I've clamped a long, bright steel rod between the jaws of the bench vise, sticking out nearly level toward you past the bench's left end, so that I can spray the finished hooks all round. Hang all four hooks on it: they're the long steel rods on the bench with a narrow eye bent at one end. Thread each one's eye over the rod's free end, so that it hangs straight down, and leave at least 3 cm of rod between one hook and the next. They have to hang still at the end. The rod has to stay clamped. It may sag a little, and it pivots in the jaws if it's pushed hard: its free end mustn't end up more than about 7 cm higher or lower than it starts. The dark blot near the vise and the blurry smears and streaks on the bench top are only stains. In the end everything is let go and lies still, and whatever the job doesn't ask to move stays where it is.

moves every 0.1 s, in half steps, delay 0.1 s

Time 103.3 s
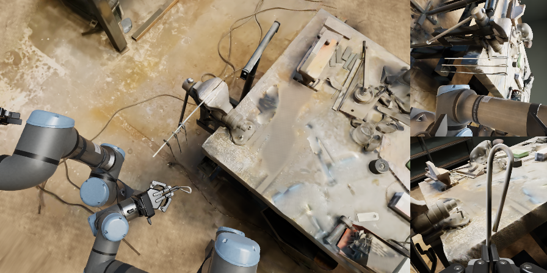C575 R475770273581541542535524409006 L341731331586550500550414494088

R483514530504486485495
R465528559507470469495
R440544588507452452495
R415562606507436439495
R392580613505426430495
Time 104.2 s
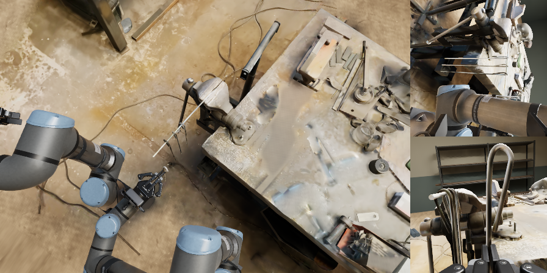C575 R458782292566509575575506434006 L341731331586550500550414494088

R461538523498478480495
R480520512499488489495
R491510505499494494495
R496506502
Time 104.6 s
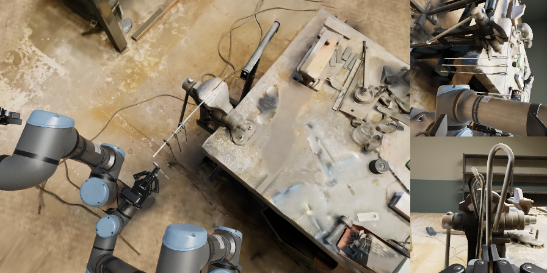C575 R452788296557503582582497443006 L341731331586550500550414494088

hold
hold
hold
hold
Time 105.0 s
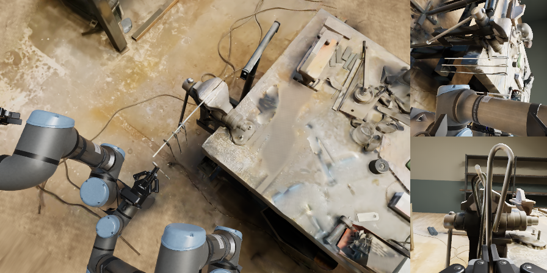C575 R451788296556502583583496444006 L341731331586550500550414494088

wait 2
R495500506
R487500513
R482500519
R478502524
R480502525
R480502525
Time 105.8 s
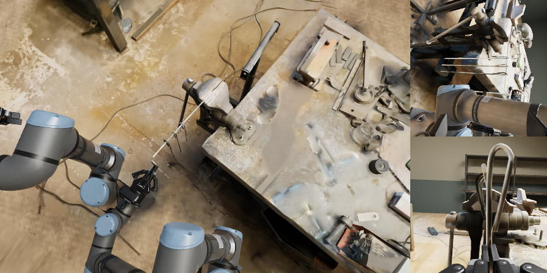C575 R450789298556502583583496444006 L341731331586550500550414494088

R486502524
R490502525
R497500523
R504500521
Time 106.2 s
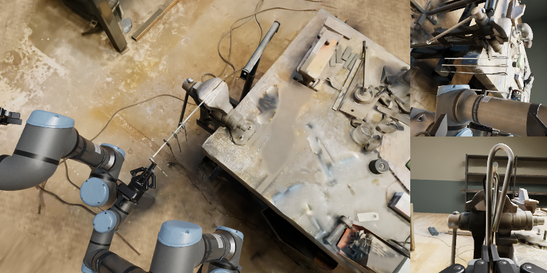C575 R448789301556502583583496444006 L341731331586550500550414494088

R508500519
R511502519
R512502520
R513502518
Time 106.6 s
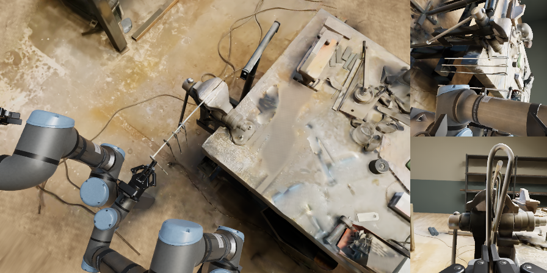C575 R448789303556502583583496444006 L341731331586550500550414494088

R515502520
R513502518
R512500514
R510502513
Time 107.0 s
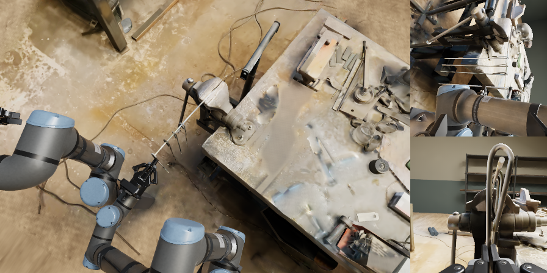C575 R450789305556502583583496444006 L341731331586550500550414494088

R510502513
R510502513
R510502513
R508502512
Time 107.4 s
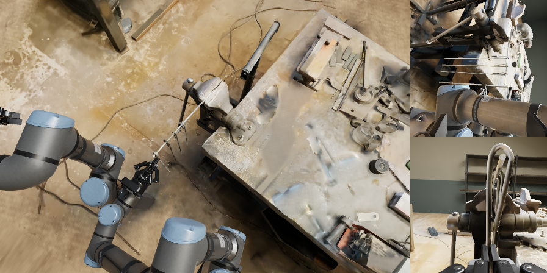C575 R451790307556502583583496444006 L341731331586550500550414494088

R510502510
R508504509
R507504508
R507504508
